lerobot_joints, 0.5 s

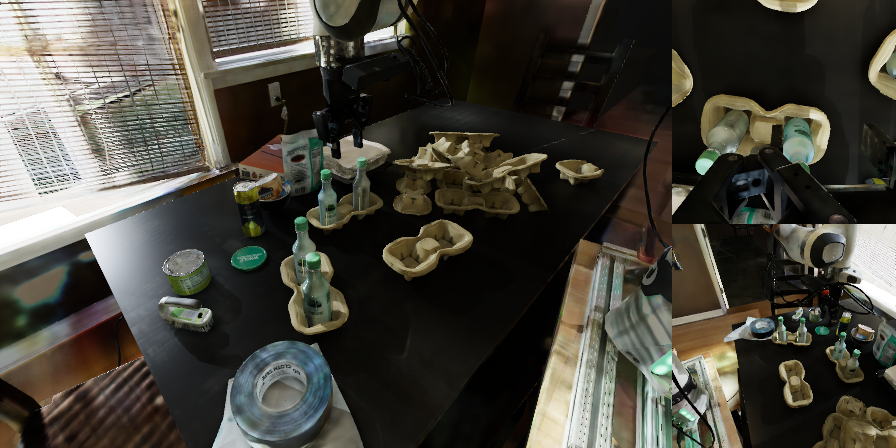R joints -4 15 2 -116 -4 128 11, 580 -34 258, -4 -4 -100, 17 98 -5, 61. Camera 199 506 540, 50 -64 -58, -80 -59 -4
{"j1.pos": -4.1, "j2.pos": 14.8, "j3.pos": 1.6, "j4.pos": -116.2, "j5.pos": -3.5, "j6.pos": 128.4, "j7.pos": 11.0, "grip.pos": 70}

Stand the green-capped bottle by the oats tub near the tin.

{"j1.pos": -5.4, "j2.pos": 26.0, "j3.pos": 0.9, "j4.pos": -102.5, "j5.pos": -1.2, "j6.pos": 127.5, "j7.pos": 13.7, "grip.pos": 70}
